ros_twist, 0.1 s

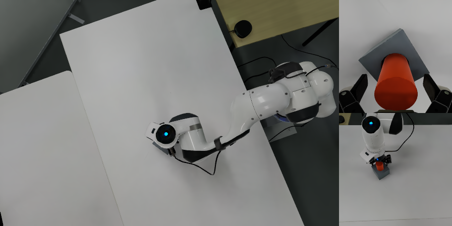R 669 -9 101, -1 0 -100, 2 -100 0, 86. Camera 687 84 1504, -5 -15 -99, -94 33 0

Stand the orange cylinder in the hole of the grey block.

twist: {linear: {x: -0.001, y: 0.001, z: 0.159}, angular: {x: 0.00, y: 0.00, z: 0.00}}
gripper: {position: 0.085}
